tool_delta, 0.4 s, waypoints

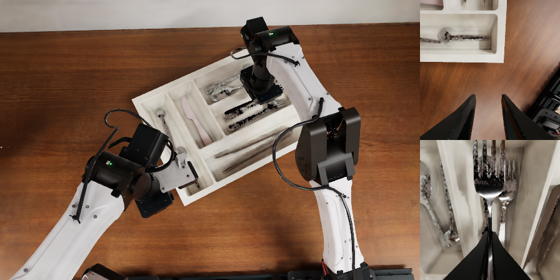R 129 823 450, -1 100 4, 47 4 -88, 5. L -106 757 172, 17 98 9, 47 0 -88, 35. Camera 894, 0 93 37, 100 0 0

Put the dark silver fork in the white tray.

R499507527495499501495 L500500500500500500501
